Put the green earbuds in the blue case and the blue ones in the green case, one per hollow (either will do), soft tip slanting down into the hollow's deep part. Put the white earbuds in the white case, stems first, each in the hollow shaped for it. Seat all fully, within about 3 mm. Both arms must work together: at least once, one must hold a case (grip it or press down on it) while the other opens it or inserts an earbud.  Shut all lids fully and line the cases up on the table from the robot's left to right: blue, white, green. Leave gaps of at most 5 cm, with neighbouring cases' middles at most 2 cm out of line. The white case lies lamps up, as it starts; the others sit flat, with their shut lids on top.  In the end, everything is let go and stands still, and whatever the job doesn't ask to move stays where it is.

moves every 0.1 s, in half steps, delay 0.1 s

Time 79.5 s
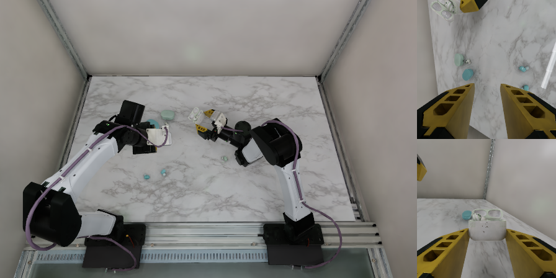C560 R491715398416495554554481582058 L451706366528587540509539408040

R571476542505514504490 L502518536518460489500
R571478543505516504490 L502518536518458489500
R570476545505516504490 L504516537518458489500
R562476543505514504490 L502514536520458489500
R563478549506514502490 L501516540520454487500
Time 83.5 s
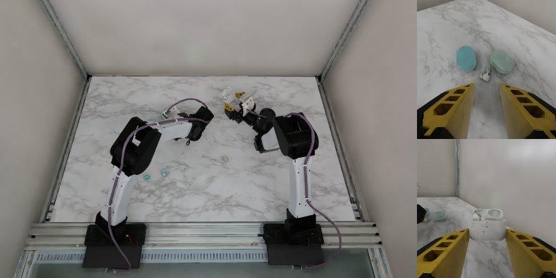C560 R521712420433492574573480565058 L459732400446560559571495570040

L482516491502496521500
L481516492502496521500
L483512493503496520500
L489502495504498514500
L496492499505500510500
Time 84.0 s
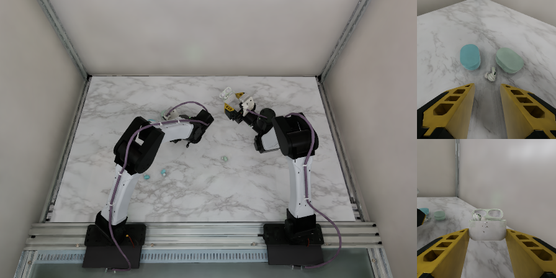C560 R521712420433492574573480565058 L457735399441557557569500572040

L498490499505500506500
L498496499
hold
hold
hold
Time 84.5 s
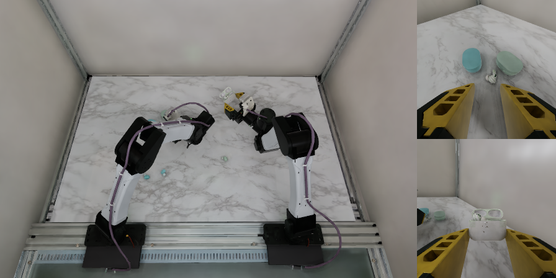C560 R521712420433492574573480565058 L457734399438553558569501572040

hold
L498514508
L497522516
L497524516
L496524522
L497518526
L497510526
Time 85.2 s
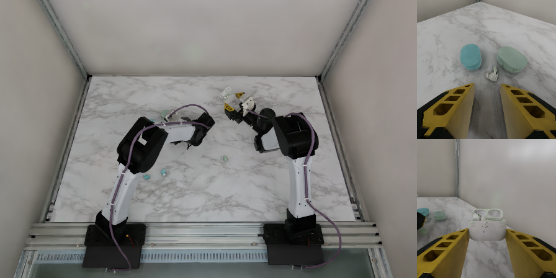C560 R521712420433492574573480565058 L457737399438553558570503572040

L492512527502500494495
L490512526501500496495
L491514524501500496494
L489516524
L489516524
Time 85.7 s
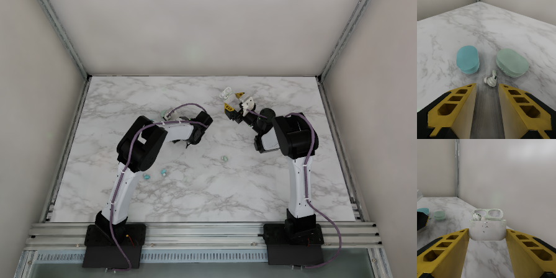C560 R521712420433492574573480565058 L455738401438553558569502572034

L492514521
L495512517
L497512512
L497512510
L497512510
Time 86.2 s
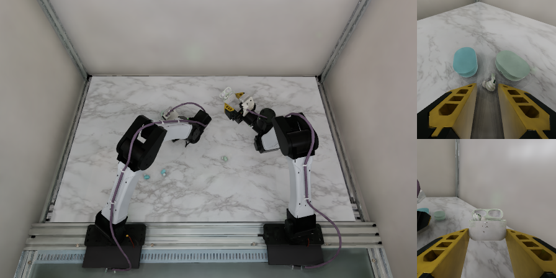C560 R521712420433492574573480565058 L454738403438553558569502572033

L497512510
L498512508
L499510504
L501506502
L502504501
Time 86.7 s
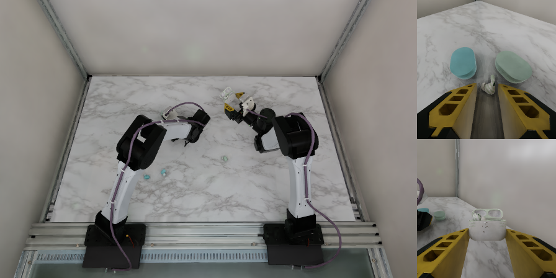C560 R521712420433492574573480565058 L454739404438553558569502572033

hold
hold
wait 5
L501502498499500498495
L499502498499500498495
L499502496498500499495
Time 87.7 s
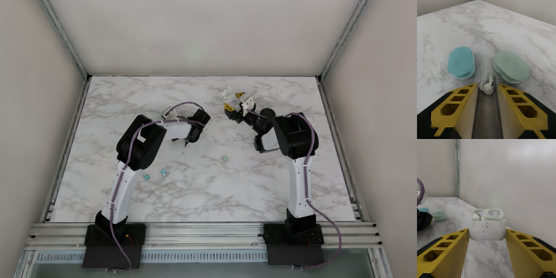C560 R521712420433492574573480565058 L454740404439553559569500572030

L497502495
L497502495498500501494
L497502495498500501494
L497502495498500501494
L497502495498500501494
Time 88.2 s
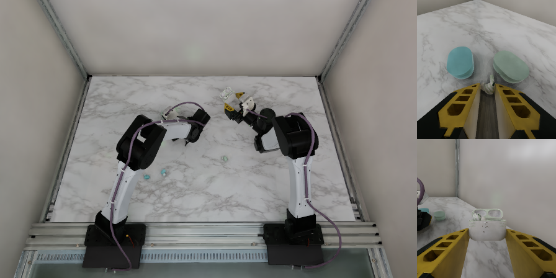C560 R521712420433492574573480565058 L454740404439553559569500572022

L497502495498500501494
L497502495498500501495
L497502495498500501495
L497494495498500501507
L497486495
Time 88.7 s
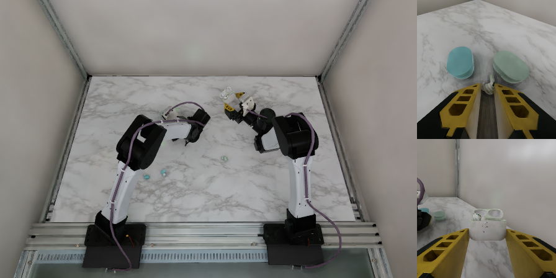C560 R521712420433492574573480565058 L454740404439553559569500572020

L497468495
L497450497
L499450498
L501452504
L505452510509500496500
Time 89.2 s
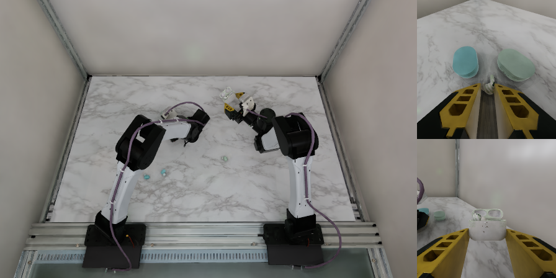C560 R521712420433492574573480565058 L453739402438555556570505572020

L506452514511500497500
L506452514512500495500
L506454516512500495500
L506454516513500498500
L504464514511498499500
